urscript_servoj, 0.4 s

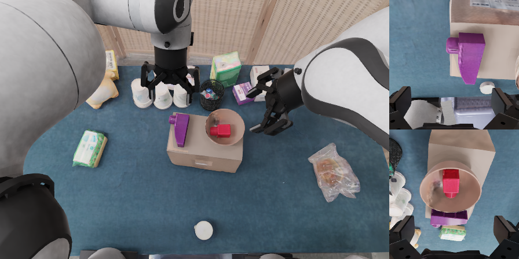R joints 41 -29 -37 -144 15 122 42, 407 -135 316, -3 50 -87, -100 -5 0, 85. L joints -16 11 -2 -106 -6 90 -58, 452 69 278, -47 4 -88, -7 -100 -1, 85. Camera 150 0 848, 36 0 -93, 4 -100 1
servoj([0.7228, -0.5038, -0.6418, -2.5215, 0.2651, 2.1325, 0.7299]) # right
rq_move(1) # right
servoj([-0.2880, 0.1949, -0.0378, -1.8469, -0.1064, 1.5713, -1.0151]) # left
rq_move(1) # left

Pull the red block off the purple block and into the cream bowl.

halt
